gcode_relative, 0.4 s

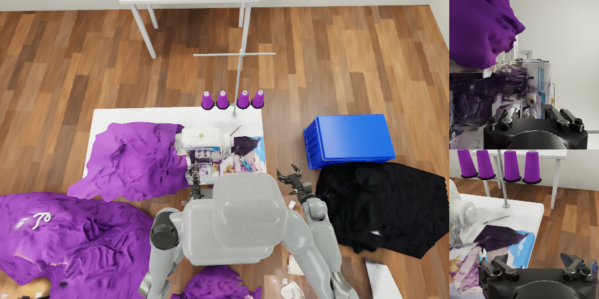R 289 -329 213, 77 22 -60, 27 -96 0, 89. L 331 157 180, 100 1 0, 0 -1 100, 34. Camera 11 18 1403, 31 -2 -95, -3 -100 1

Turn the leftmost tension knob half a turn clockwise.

T2 G91 G1 X5.9 Y-0.4 Z-0.1 A0.0 B0.0 C0.0 S33.5
